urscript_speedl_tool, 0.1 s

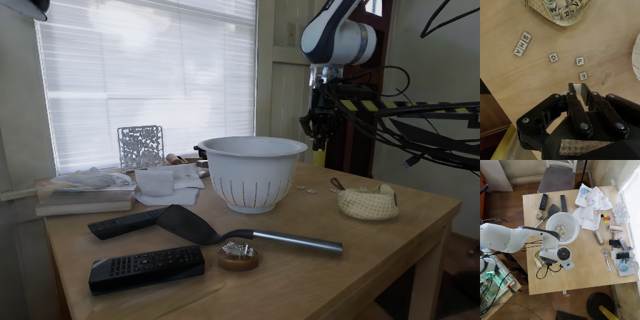R 233 145 814, -2 100 1, -95 -2 -31, 17. Camera 275, 0 23 97, 100 -1 0

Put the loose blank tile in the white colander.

speedl(in_tool([0.003, 0.183, -0.125, 0.00, 0.02, -0.54]), a=5)
rq_move(255)
